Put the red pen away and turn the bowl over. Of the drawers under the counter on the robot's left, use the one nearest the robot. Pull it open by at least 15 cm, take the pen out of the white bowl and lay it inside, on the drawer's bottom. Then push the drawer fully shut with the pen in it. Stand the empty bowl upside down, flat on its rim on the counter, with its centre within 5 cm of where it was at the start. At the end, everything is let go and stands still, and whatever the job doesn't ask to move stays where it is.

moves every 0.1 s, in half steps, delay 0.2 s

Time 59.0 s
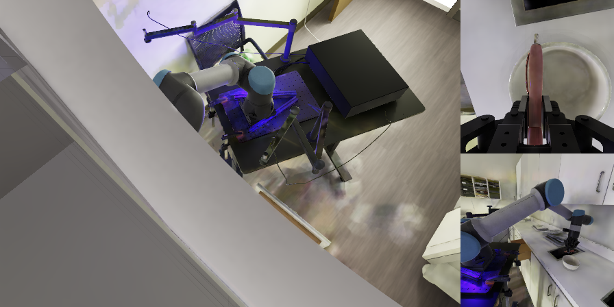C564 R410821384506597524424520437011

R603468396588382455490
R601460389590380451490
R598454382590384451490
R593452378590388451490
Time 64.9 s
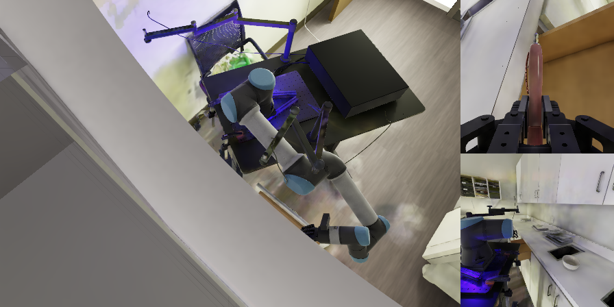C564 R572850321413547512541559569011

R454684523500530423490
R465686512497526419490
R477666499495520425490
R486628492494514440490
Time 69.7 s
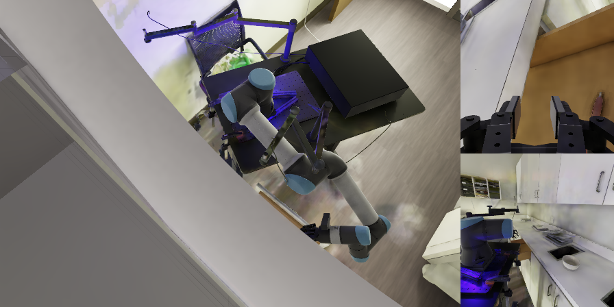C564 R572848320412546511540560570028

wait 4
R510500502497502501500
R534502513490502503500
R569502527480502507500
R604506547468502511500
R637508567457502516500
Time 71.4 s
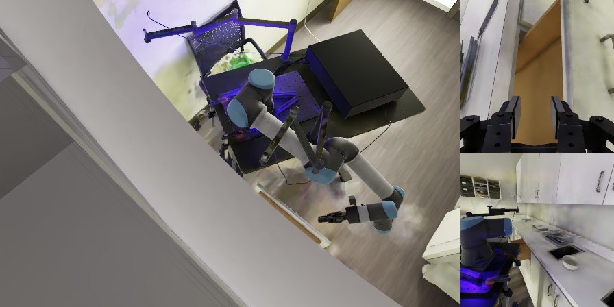C564 R606848337408538494533585540028

R506508511
R502506505
R499506504
R499506504
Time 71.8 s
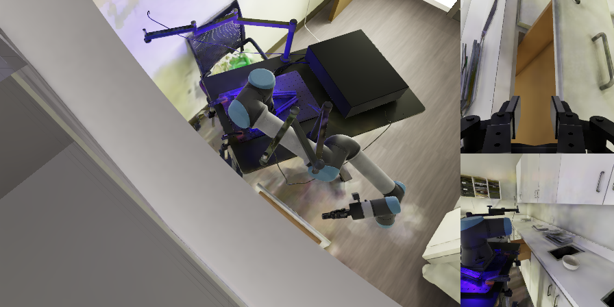C564 R610848340407537492532588536028

R497504501
hold
hold
hold
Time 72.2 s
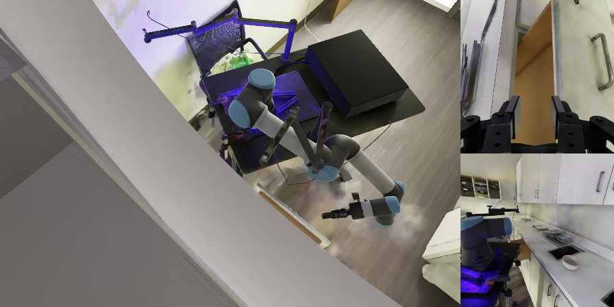C564 R610849341407536492531588536028

hold
R494514504
R479550515497496501500
R455596532494494500500
R426638551489490500500
R404658565487490501500
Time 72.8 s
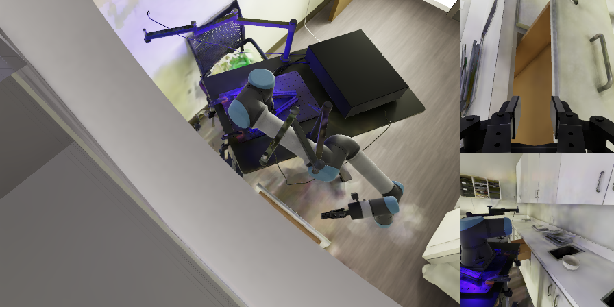C564 R608851341407536492531588536028

R396652569486488499500
R408620560487490499500
R436580544490494498500
R462544526494496498500
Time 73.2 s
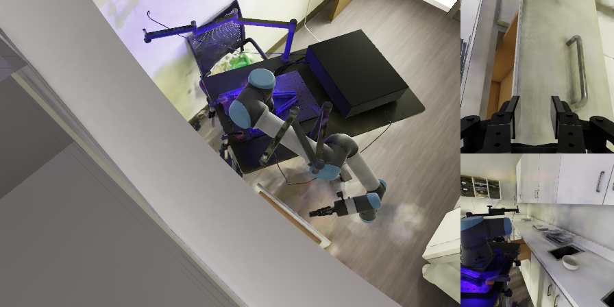C564 R598869348407534487528590534028

R482520512
R494506504
hold
R505496498
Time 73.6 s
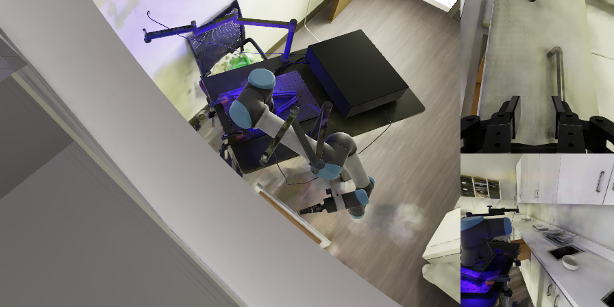C564 R591877353407534484527591532028

R506494496
R506496496
R505496498
R503498499
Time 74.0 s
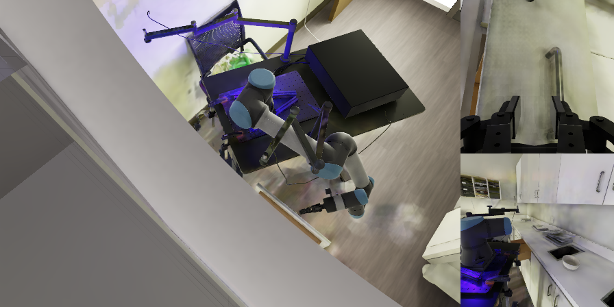C564 R591877353407534484528591532028

hold
hold
hold
R494500493500500500472
R489500489500500500472
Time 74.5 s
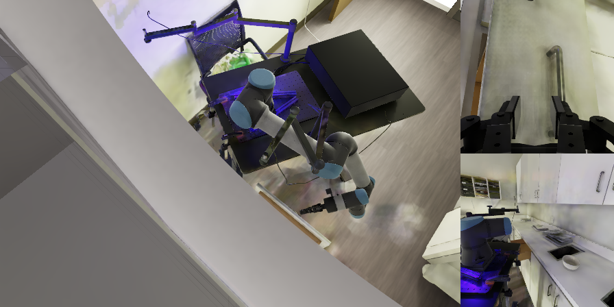C564 R592876353408535483528591531028

R484500485500500500472
R481502482
R481502482500500500487
R482502485
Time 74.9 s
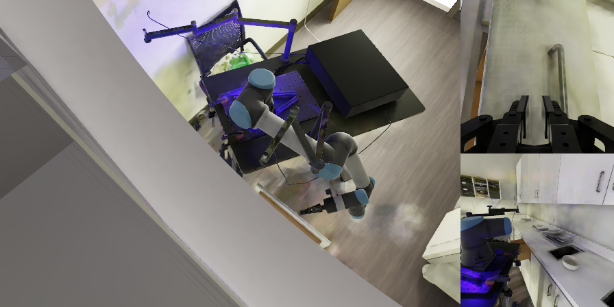C564 R591876352408535483528591531008

R484502487
R485502490
R487502490
R488502491
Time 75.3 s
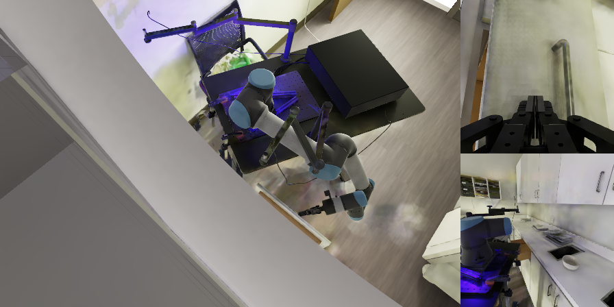C564 R589876350408535483528591531001

R490500494
R490500494
R490502494
R488502491
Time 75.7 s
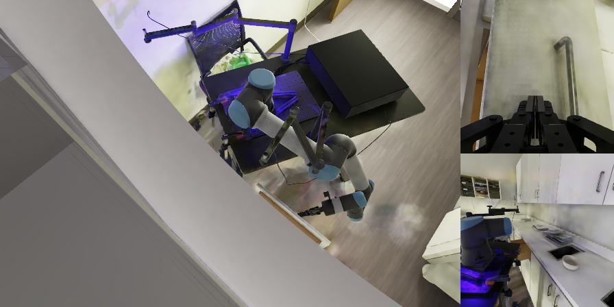C564 R588876349408535483528591531001

R485502488
R482502485
R474502479
R468502472
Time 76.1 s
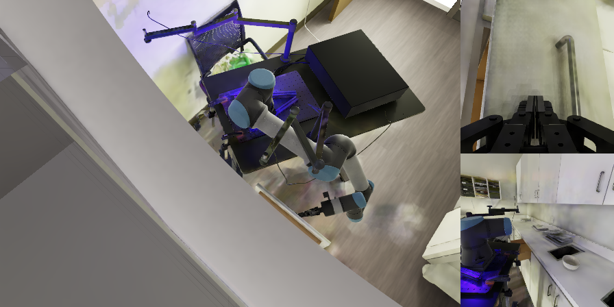C564 R588876348408535483528591531001

R466502472
R463502468
R461502468
R459502467
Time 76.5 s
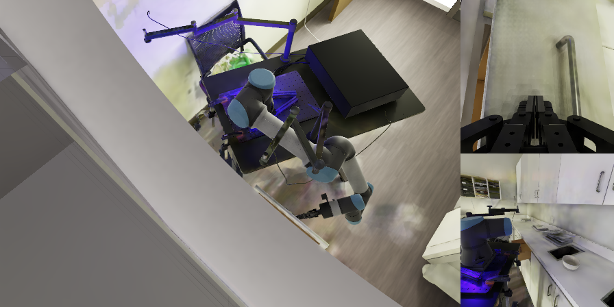C564 R585876345408535483529591531001

R460504465
R458504464
R461504468
R460506469
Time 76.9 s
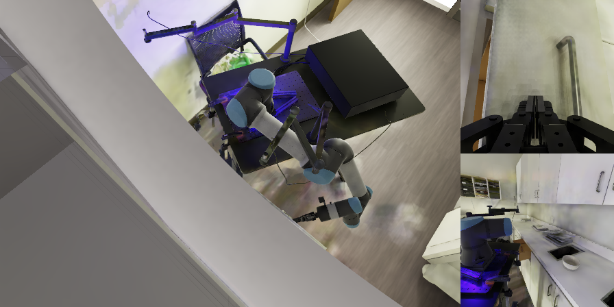C564 R581876341408535483529591531001

R460506469
R459506469
R457506468
R455506467
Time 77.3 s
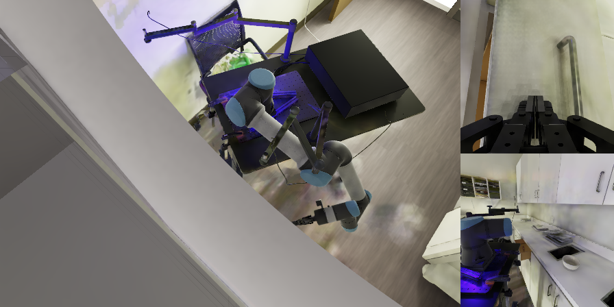C564 R578876337408535483529591531001

R458508471
R458508471
R458508471
R456508470
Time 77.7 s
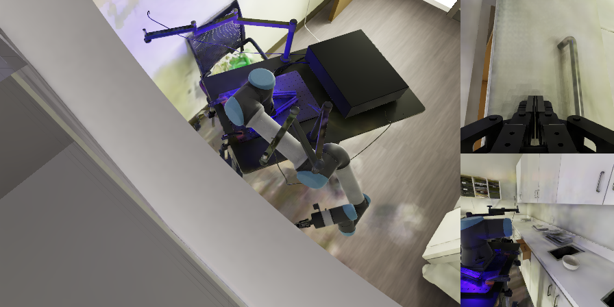C564 R574875333408535483529591531001

R456508470
R455508467
R458508471
R458508471
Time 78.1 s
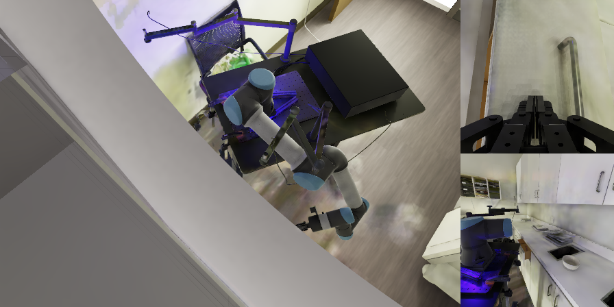C564 R570875329408535483529591531001

R457508472
R456508470
R456508470
R454508469
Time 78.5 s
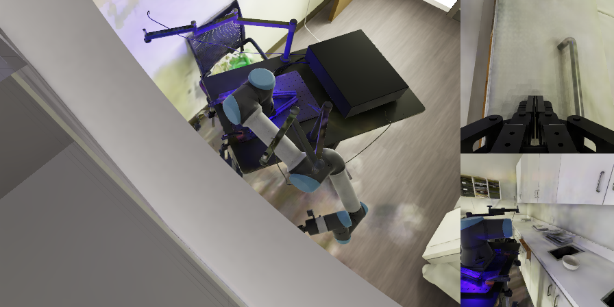C564 R566875325408535483529591531001

R457508472
R459508473
R459508473
R460508476
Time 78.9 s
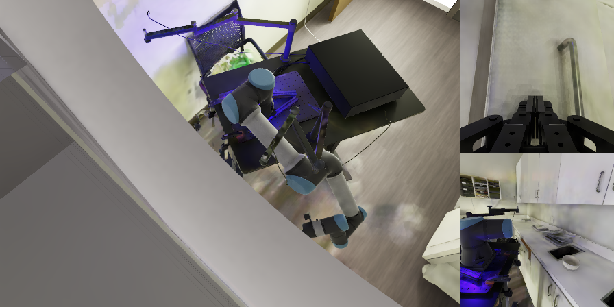C564 R562875321408535483529591531001

R462508477
R468510483
R470510484
R471510486
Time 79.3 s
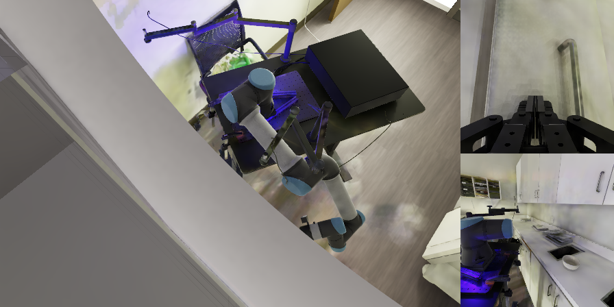C564 R558875317408535483529591531001

R471508486
R476508491
R478508491
R477508493
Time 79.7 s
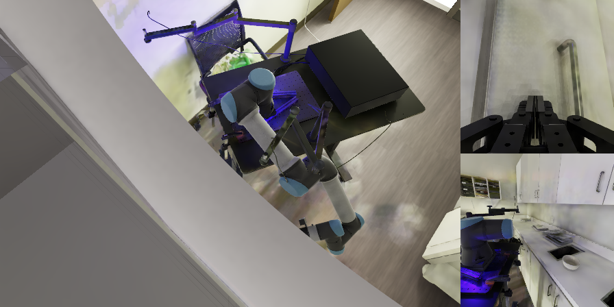C564 R556876315408535483529591531001

R481508495
R482508497
R482508497
R484508498
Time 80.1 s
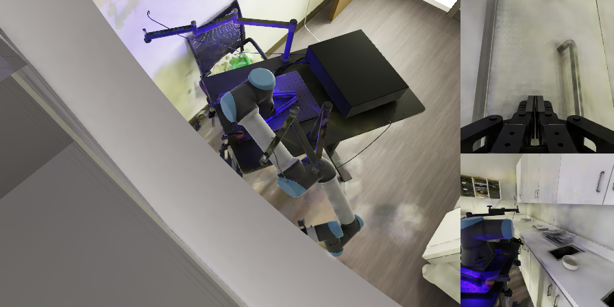C564 R555875313408535483529591531001

R484508498
R486508499
R487508501
R489508502
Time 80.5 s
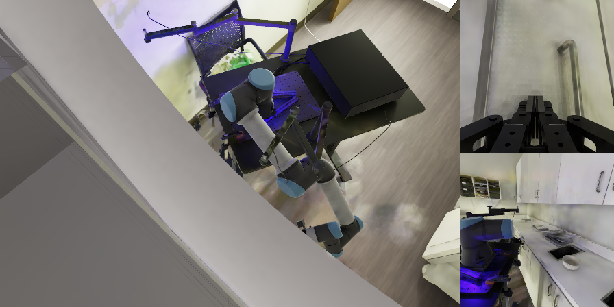C564 R554875313408535483529591531001

R489508502
R490508505
R493508508
R494508509
R496508511
R497506507
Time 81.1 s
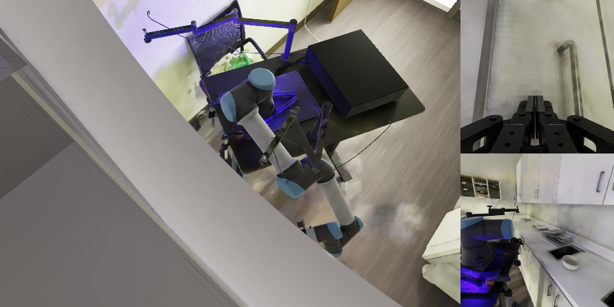C564 R554876313408535483529591531001

R499504508499500502514
R502504507499500502513
R503502508500500500513
R503502508500500500513
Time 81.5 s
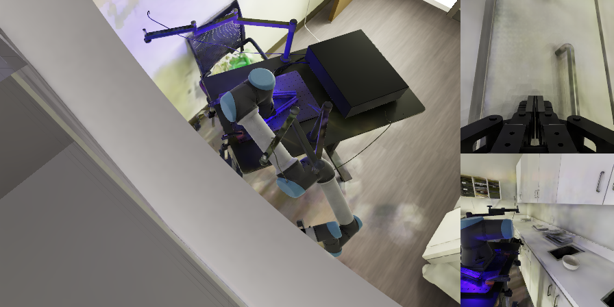C564 R553876314408535483528591531001

R503502508
R503502508
R503502508
R505502509
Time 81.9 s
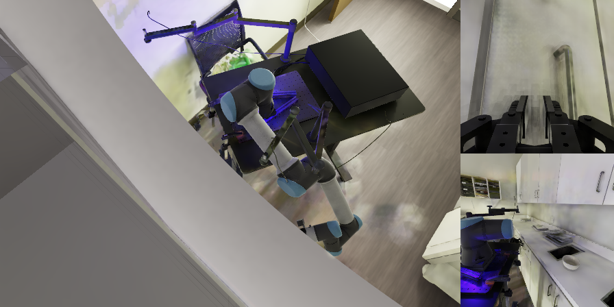C564 R554876314408535483528591531015

R505502509500502500514
R505502509500502500514
R503502508500502500514
R502502507500500500513
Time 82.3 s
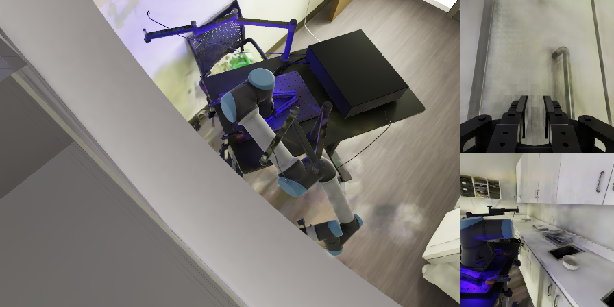C564 R555876315408535483528591531015

R502502507
R500500504
hold
hold
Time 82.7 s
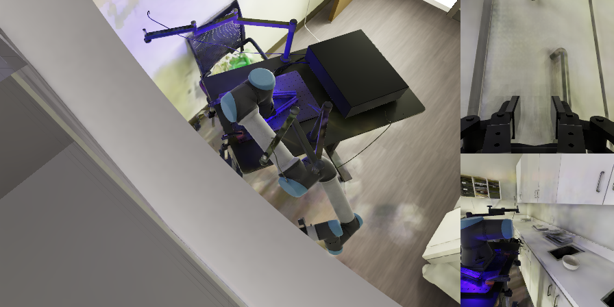C564 R555877316408535483529591531028

hold
hold
hold
hold
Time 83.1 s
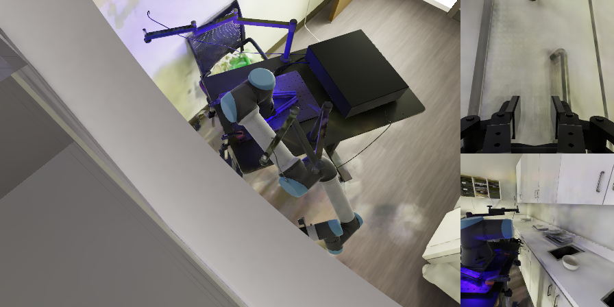C564 R555876316408535483528591531028

hold
R506492500504502501500
R526468506510506502500
R555432513520510504500
R586392523528516506500
R612352533536522508500
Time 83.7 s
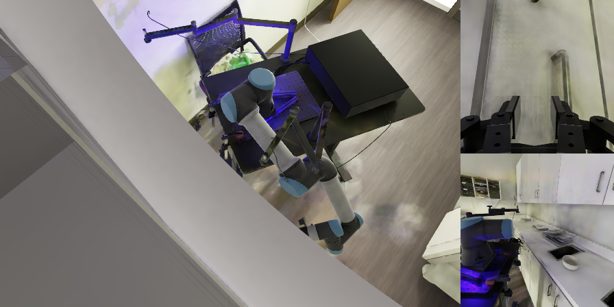C564 R556875316407535484528590532028

R628322540541526512500
R633308545541528512500
R624316546536526512500
R599350539528520511500
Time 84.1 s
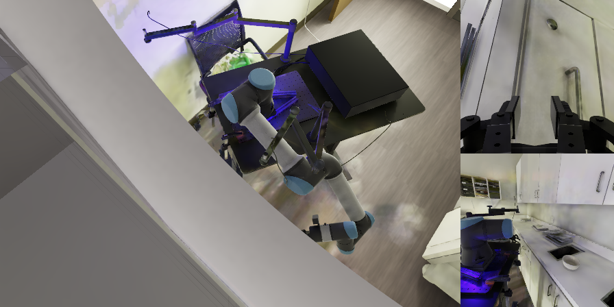C564 R568860320406533496529586542028

R566396528519514507500
R540436518511508504500
R520466508506504502500
R511482504
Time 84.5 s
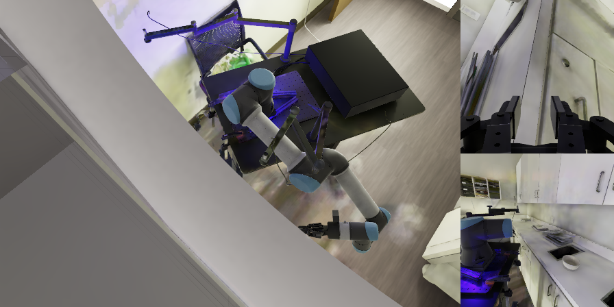C564 R580842324405528509529581551028

R506490500
R503494499
R503496499
hold
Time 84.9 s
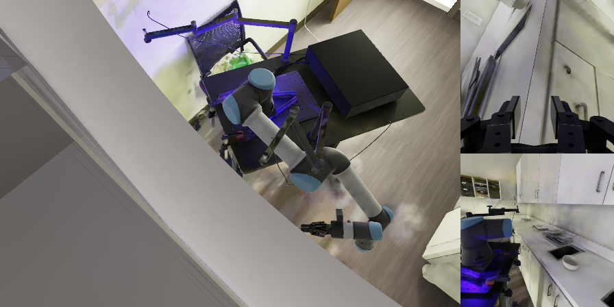C564 R582839325404527510529581552028

hold
hold
hold
hold
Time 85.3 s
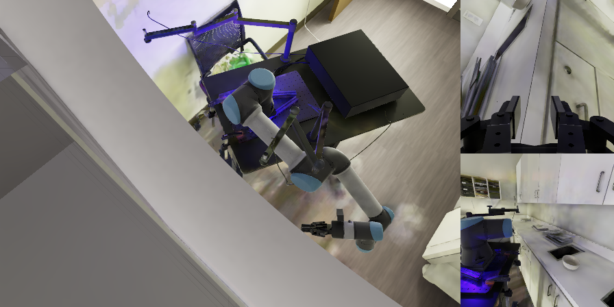C564 R582838325404528511529581551028

R497504501
R497504501
R497504501
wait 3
R486498497500504500500
R449490487499514497500
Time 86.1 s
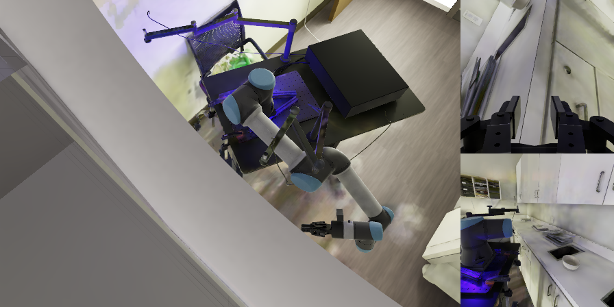C564 R582839325404528511529581552028

R392480475498530495500
R323466465495550491500
R251454462494568489500
R288458471494558489500
R243450481492570488500
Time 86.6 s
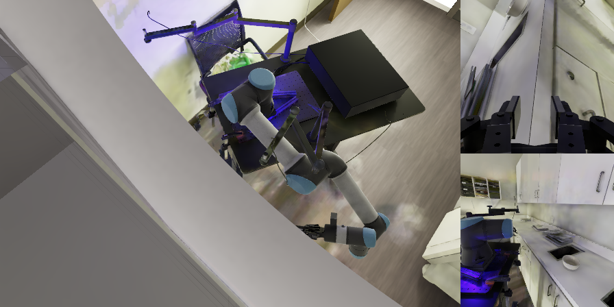C564 R571837323406529520535580548028

R204444498488580487500
R256452503492566488500
R215446526488578487500
R288458525491560490500
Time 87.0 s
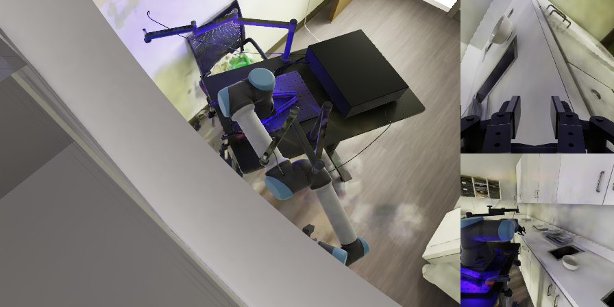C564 R541832320417534545551580533028

R247450547487570489500
R311460540490554492500
R269452564488566491500
R244446589487574490500
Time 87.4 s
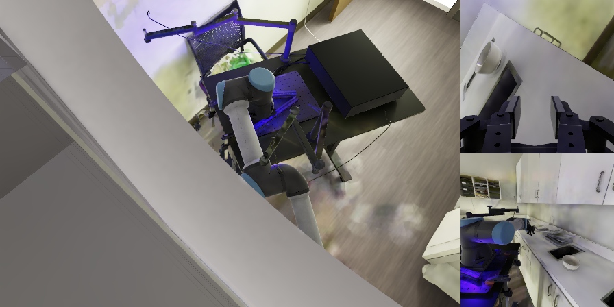C564 R511827323435540564561578514028

R291454577488562493500
R282450595486566492500
R297452601488564493500
R314454601487558495500
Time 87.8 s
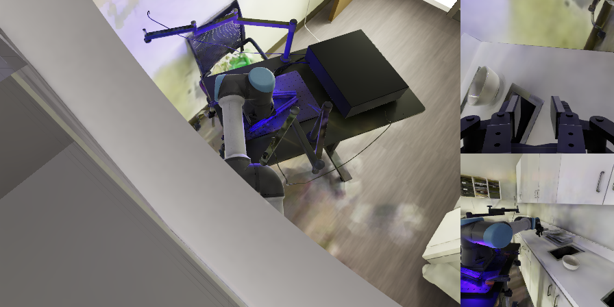C564 R484822331455545578565576494028

R351462585489548496500
R399472561493532497500
R440480537494520498500
R469488518496510499500
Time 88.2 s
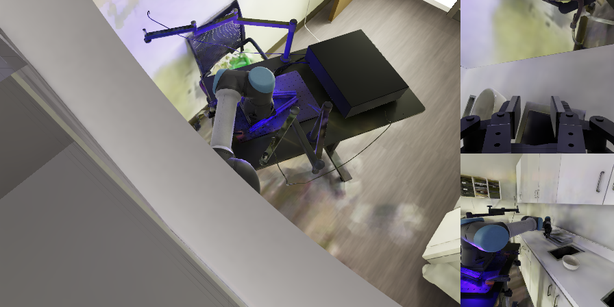C564 R462817343476549584563573475028

R486490508497506501500
R492492503
R496494500
R498494499
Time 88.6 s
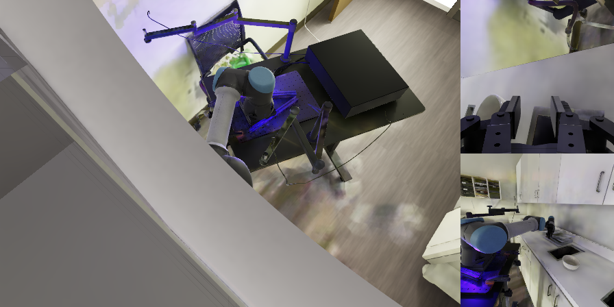C564 R456816346481550584562573470028

R500496500
hold
hold
hold
